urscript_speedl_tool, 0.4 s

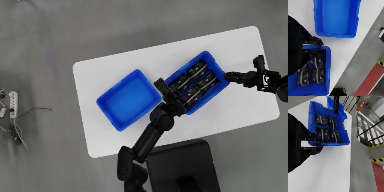R 463 1110 193, -58 77 26, 75 37 55, 17. L 132 1108 119, -3 92 39, 78 -22 59, 18. Camera 1233, 0 100 7, 100 0 0

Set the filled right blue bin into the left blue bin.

speedl(in_tool([0.070, -0.153, -0.020, 0.00, 0.01, 0.00]), a=5) # right
rq_move(255) # right
speedl(in_tool([0.095, -0.093, -0.108, -0.01, 0.01, 0.00]), a=5) # left
rq_move(255) # left
